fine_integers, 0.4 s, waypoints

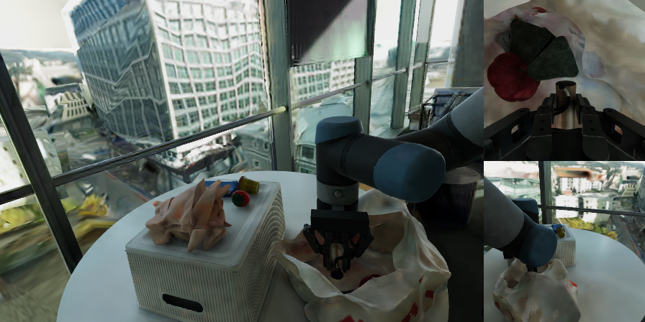R 446 63 85, -1 0 -100, 77 64 -1, 24. Camera 169 431 491, 80 -49 -34, -55 -83 -11
44599,6311,8522,-13316,-28349,21,2446

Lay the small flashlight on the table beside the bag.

43708,7697,17000,-13354,-28436,-34,11
